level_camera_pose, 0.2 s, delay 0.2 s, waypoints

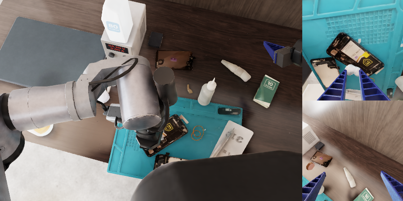R 309 534 342, -32 60 73, 93 5 37, 103. L 21 718 156, 12 99 -4, 28 0 96, 24. Camera 777, 0 94 33, 100 0 0
R577634335468560573593505537103 L505679289512599496528500596024

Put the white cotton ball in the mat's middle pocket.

L482683290513599498522499598022
